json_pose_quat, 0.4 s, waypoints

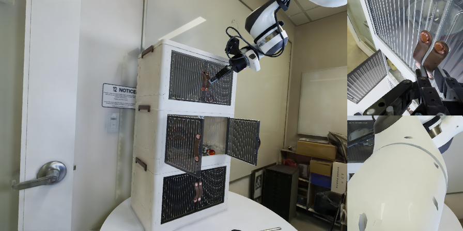R 701 -37 685, 54 58 -61, 73 -68 1, 18. Camera 143 555 536, 82 -57 -3, -57 -82 6
{"arm": {"position": [0.701, -0.037, 0.685], "rotation": [0.172, -0.822, -0.363, -0.405], "gripper": 0.018}}

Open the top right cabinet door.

{"arm": {"position": [0.706, -0.034, 0.679], "rotation": [0.177, -0.823, -0.363, -0.399], "gripper": 0.000}}
